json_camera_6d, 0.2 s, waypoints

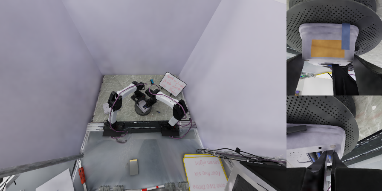R 49 121 924, -14 50 85, 66 69 -30, 10. L -26 71 941, 10 63 77, 74 -57 36, 84. Camera 972, 3 -50 -87
{"right": {"position": [0.049, 0.121, 0.924], "rotation": [0.742, -0.520, 0.423, 0.656, 0.692, -0.301], "gripper": 0.010}, "left": {"position": [-0.026, 0.071, 0.941], "rotation": [-0.666, -0.531, 0.524, 0.739, -0.567, 0.364], "gripper": 0.084}}

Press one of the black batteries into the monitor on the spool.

{"right": {"position": [0.053, 0.120, 0.928], "rotation": [0.748, -0.522, 0.409, 0.652, 0.693, -0.308], "gripper": 0.022}, "left": {"position": [-0.039, 0.083, 0.965], "rotation": [-0.681, -0.556, 0.476, 0.732, -0.531, 0.426], "gripper": 0.042}}
